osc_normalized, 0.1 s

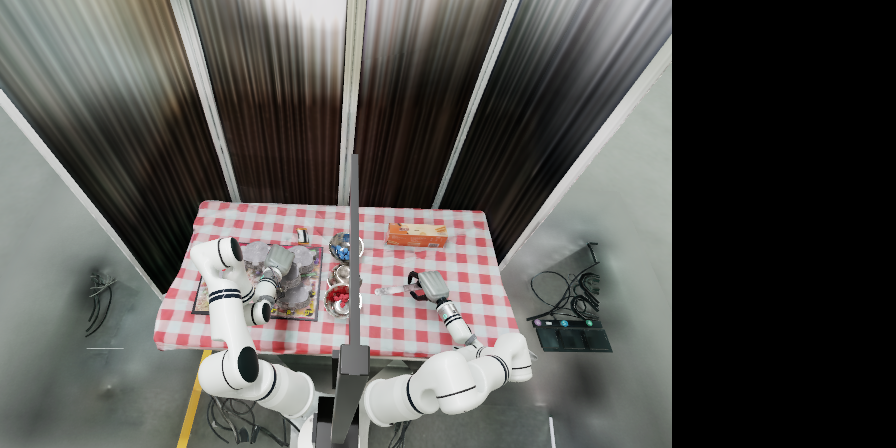R 415 -227 74, 7 74 -67, 89 26 38, 24, tips -22 100 109, -39 121 136, -35 88 77, -47 85 61, -66 89 51. L 406 215 143, 0 -1 -100, 96 -28 0, 93, tips 9 76 135, 22 156 141, 29 86 94, 42 85 73, 60 88 60. Camera -195 20 1352, 56 2 -83, 7 -100 2

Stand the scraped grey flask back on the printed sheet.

[0.000, 0.000, 0.000, 0.000, 0.000, 0.000, 1.00, 0.000, 0.000, 0.000, 0.000, 0.000, 0.000, 0.000, 0.000, 0.000, 0.000, 0.000, 0.000, 0.000, 0.000, 0.000, -0.027, 0.084, -0.001, -0.003, 0.008, -0.032, -0.33, 0.000, 0.000, 0.000, 0.000, 0.000, 0.000, 0.000, 0.000, 0.000, 0.000, 0.000, 0.000, 0.000, 0.000, 0.000]
